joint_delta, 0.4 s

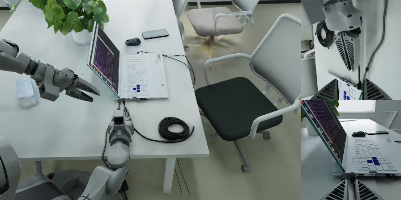R joints -72 -15 -7 -105 3 -5 30, 500 -23 54, 72 64 -27, 67 -75 0, 11. L joints -68 60 159 -158 8 50 -5, 413 43 167, 55 -46 -70, -47 53 -71, 39. Camera 23 -557 869, 53 42 -73, 62 -79 0

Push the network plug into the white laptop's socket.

R432475548398527458516499 L500500500500500500500501
